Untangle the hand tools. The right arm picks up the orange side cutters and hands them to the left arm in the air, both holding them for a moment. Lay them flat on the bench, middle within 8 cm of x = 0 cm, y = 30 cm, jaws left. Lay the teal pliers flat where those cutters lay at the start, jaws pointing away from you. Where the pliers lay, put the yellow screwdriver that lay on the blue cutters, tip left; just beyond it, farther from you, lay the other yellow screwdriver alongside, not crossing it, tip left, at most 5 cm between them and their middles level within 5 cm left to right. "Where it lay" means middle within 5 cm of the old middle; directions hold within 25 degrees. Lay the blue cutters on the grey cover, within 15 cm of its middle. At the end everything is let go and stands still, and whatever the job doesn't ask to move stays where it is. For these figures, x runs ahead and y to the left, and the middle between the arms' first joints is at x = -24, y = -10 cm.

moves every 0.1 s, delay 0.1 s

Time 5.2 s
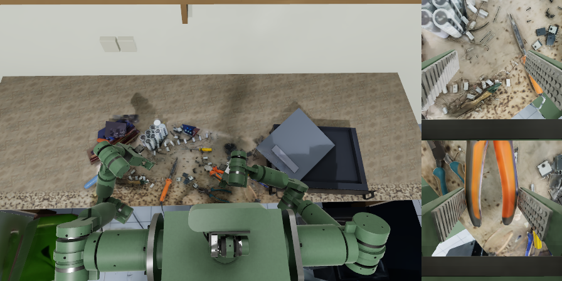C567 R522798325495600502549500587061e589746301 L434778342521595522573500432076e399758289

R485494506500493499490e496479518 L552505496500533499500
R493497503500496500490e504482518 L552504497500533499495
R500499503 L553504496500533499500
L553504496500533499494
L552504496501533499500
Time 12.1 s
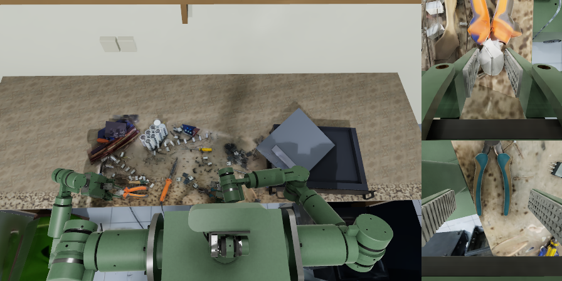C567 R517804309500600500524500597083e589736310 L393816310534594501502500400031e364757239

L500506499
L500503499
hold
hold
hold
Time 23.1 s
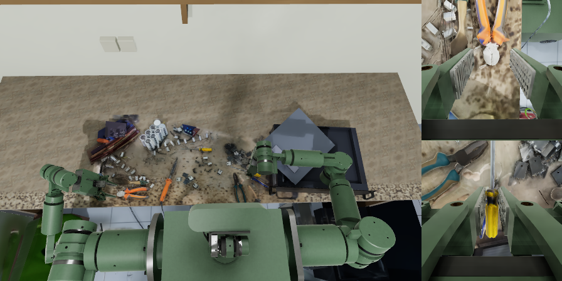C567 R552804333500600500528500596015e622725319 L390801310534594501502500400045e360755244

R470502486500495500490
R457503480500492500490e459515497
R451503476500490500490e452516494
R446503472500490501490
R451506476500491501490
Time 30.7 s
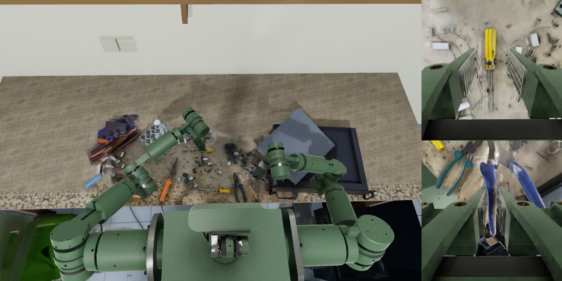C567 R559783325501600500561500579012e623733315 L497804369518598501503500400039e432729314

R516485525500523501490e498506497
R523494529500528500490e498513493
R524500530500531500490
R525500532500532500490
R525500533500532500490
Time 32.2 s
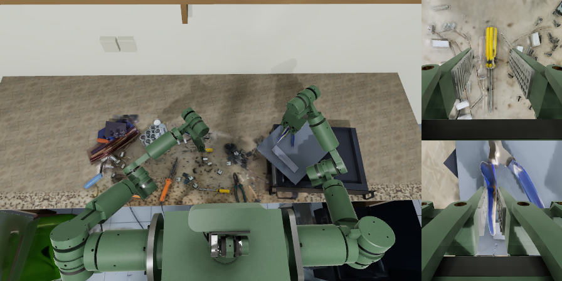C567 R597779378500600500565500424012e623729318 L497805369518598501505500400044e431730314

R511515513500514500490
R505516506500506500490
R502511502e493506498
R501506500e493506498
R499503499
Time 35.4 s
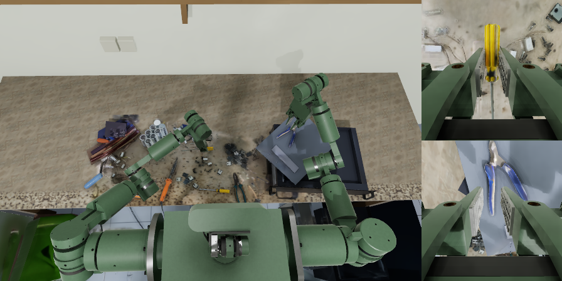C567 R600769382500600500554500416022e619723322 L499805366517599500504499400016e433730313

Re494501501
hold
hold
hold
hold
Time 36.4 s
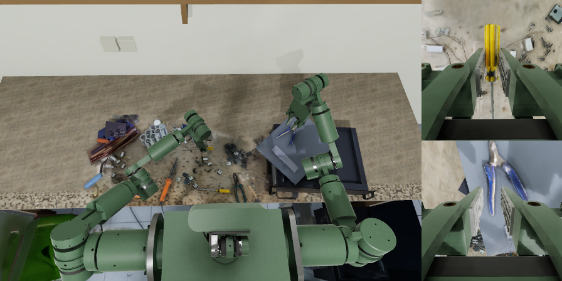C567 R600769382500600500554500416022e618723322 L499804365517599501505500400016e433731312

L513501475500502500490
L518501465500503500490
L520502459500503499490
L522502456500503499490
L522502455499504500490
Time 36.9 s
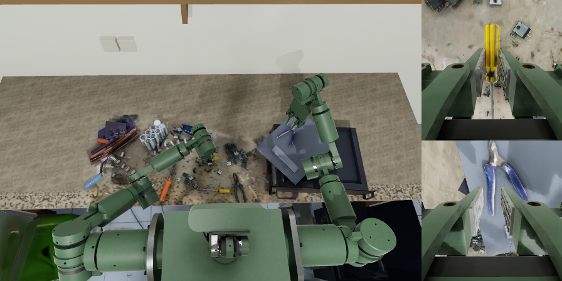C567 R600769382500600500554500416022e618723322 L509805347517598500500500400016e436740305

L522502456499503500490e519517474
L520507460500502500490e518519471
L519512462500502499490
L513518474
L508523483
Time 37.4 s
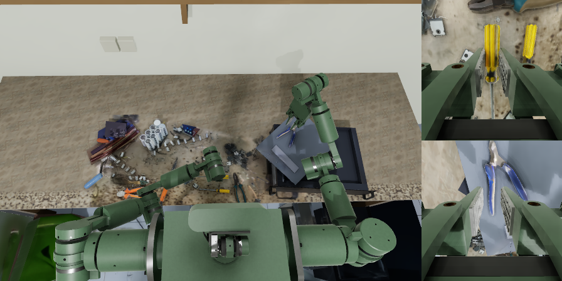C567 R600769382500600500554500416022e618723322 L520810327518598500496500400016e442748294

L503521490e507510482
L501517496e508508483
L501511497
L500506499
L500502500
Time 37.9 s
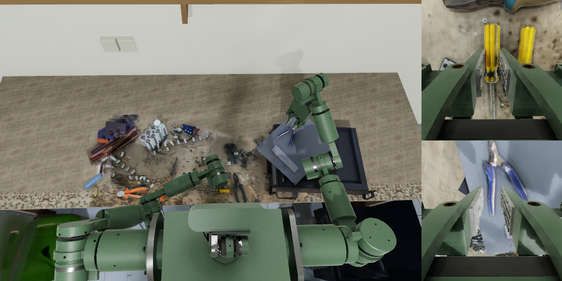C567 R600769382500600500554500416022e618723322 L521818324518598499496500400016e444751288

Le505500496
Le505500496
hold
hold
hold
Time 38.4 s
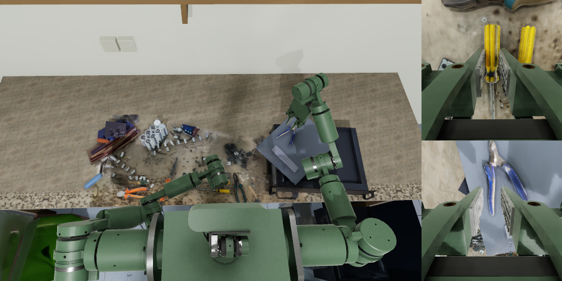C567 R600769382500600500554500416022e618723322 L521818324518598499495500400016e444752287

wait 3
L500500500500501500514
L500500500500501500513
L500500500500500500513
L500500500500500500506e506500494
L499494500e507499494
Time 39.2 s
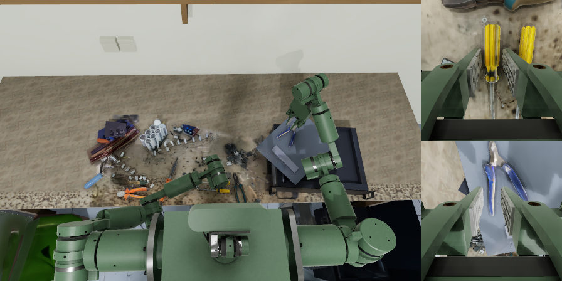C567 R600769382500600500554500416022e618723322 L521818324518598499495500400027e444752287

L499488499
L497479503500502501500
L495473506500505501500
L491480514501514502500
L487489520501522504500
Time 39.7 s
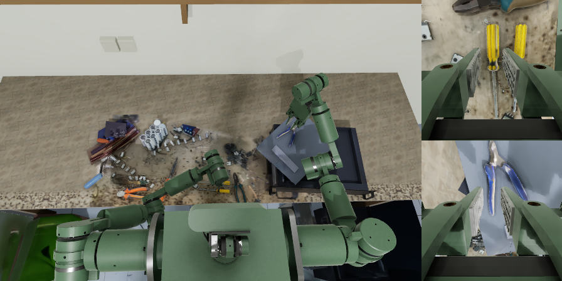C567 R600769382500600500554500416022e618723322 L518809326516599498487500401027e446748289

L484495526502526504500
L482500530503529504500
L481502530503530505496
L481502529504531505500
L481502529504531504500
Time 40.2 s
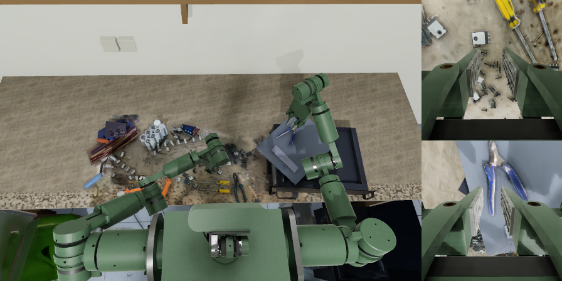C567 R600769382500600500554500416022e618723322 L509808339505600496437500422025e444738302

L481502529504530504500
L482502529505531503500
L482502529506531502500e493500504
L482502527505529502500e493505500
L485503523504527501500
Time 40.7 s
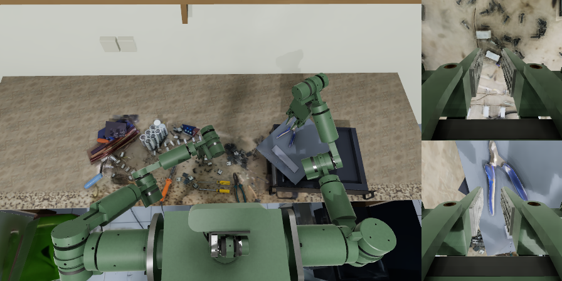C567 R600769382500600500554500416022e618723322 L498809355499600504404500472023e439732309

L489502517504519501500
L492501511503512501500
L497500505501506500500e501505496
Le505505494
L501501499
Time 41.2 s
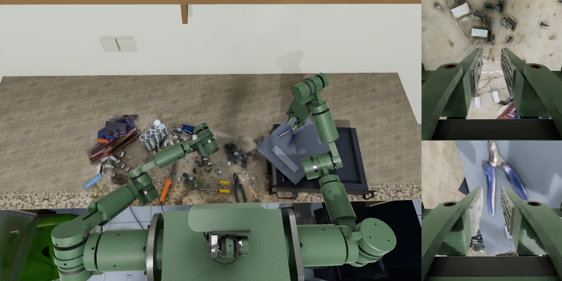C567 R600769382500600500554500416022e618723322 L494809362500600509400500498023e435733310

hold
hold
hold
hold
hold
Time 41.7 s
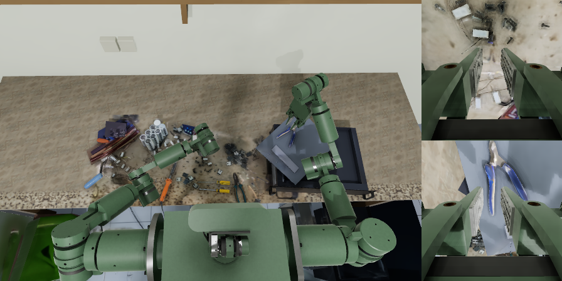C567 R600769382500600500554500416022e618723322 L494809362500600509400500498023e436734309

hold
L501503500500501500494
L501507501500502500494
L500512503500502500491
L501515504500503500500
L501514502e508505492
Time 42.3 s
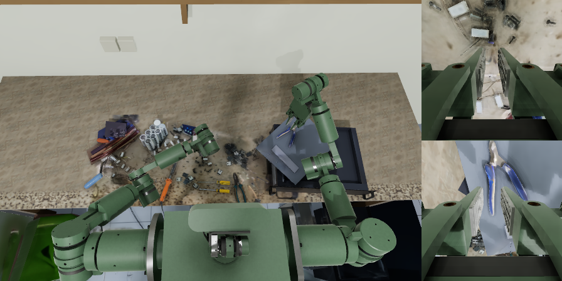C567 R600769382500600500554500416022e618723322 L494813363500600509400500501014e436734309

L500512501500501500500e508506491
L501509499
L500505500
L500502500
hold
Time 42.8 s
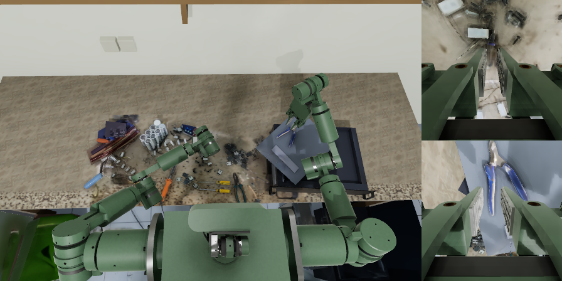C567 R600769382500600500554500416022e618723322 L494818364500600509400500503013e438736307

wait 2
L500500499
L500500497
L500501496
L500501495
L500500496
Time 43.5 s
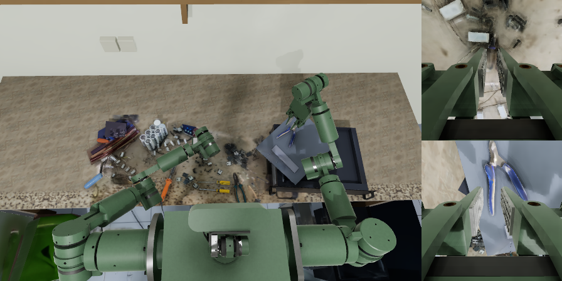C567 R600769382500600500554500416022e618723322 L495818362500600509400500503013e438737306

L500500498e504504495
L500500499500500500495e505503495
L501501499500500500495
hold
hold
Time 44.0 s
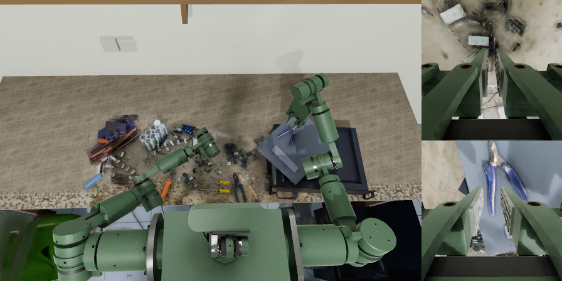C567 R600769382500600500554500416022e618723322 L495818362500600509400500503008e438738305

hold
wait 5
L500498500
L500497501
L500497506
L500496510
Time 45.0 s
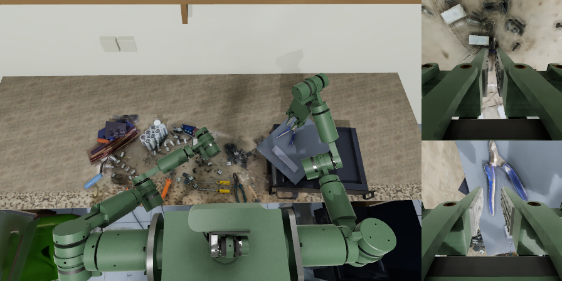C567 R600769382500600500554500416022e618723322 L494818363500600509400500503008e439737305

L499496513
L499498516
L499501513
L499503509
L500503505
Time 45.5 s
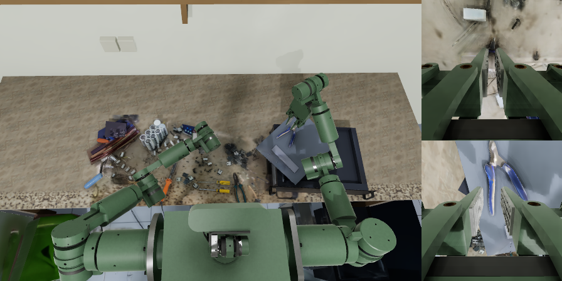C567 R600769382500600500554500416022e618723322 L494818369500600509400500503008e440732308

L500501502
hold
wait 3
L500500501500501500513
L500500501500501500513
L500500500500500500510
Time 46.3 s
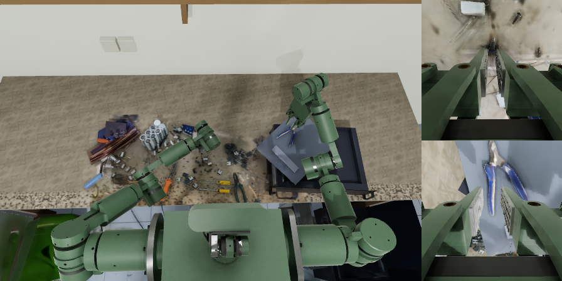C567 R600769382500600500554500416022e618723322 L494819370500600509400500503017e441731308

hold
hold
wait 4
L500495500
L500490499
L500481499
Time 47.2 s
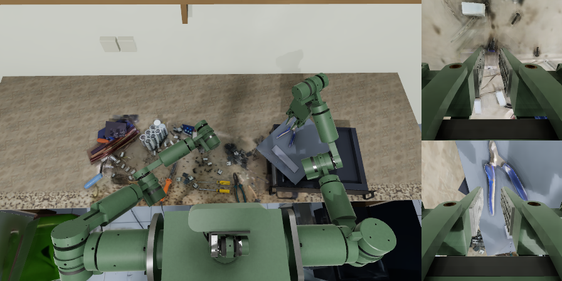C567 R600769382500600500554500416022e618723322 L494816369500600509400500504018e441731309

L500474499
L501472499
L501471499
L501479499
L501487500e497493506
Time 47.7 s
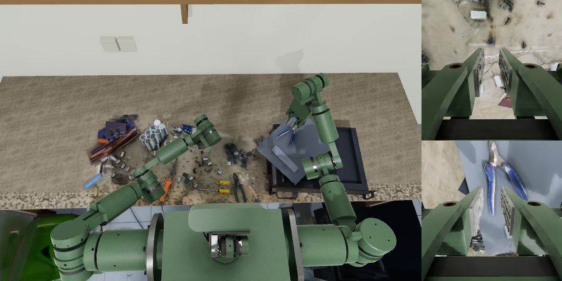C567 R600769382500600500554500416022e618723322 L494803368500600509400500504018e440729310

L500494500e497494505
L499498501
hold
hold
hold
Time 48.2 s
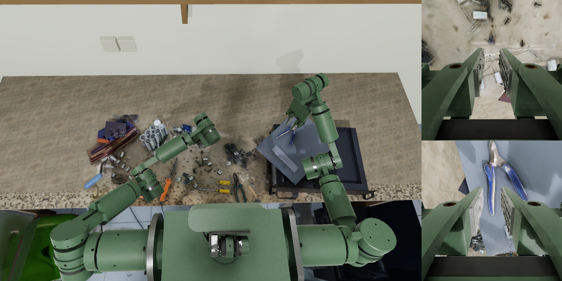C567 R600769382500600500554500416022e618723322 L494801368500600509400500503018e439728311

hold
hold
hold
hold
hold
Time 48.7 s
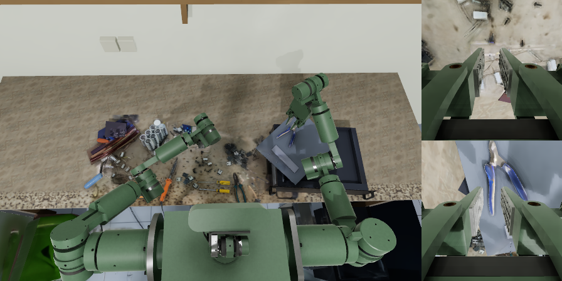C567 R600769382500600500554500416022e618723322 L494801368500600509400500503018e439728311

hold
hold
hold
hold
hold
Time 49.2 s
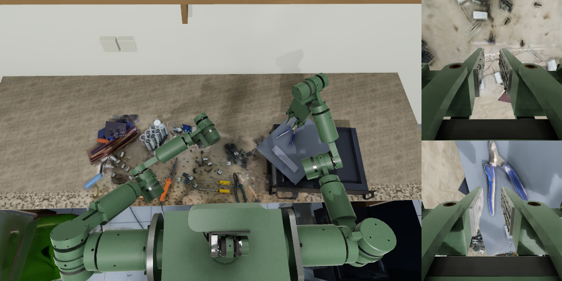C567 R600769382500600500554500416022e618723322 L494801368500600509400500503018e439728311

done
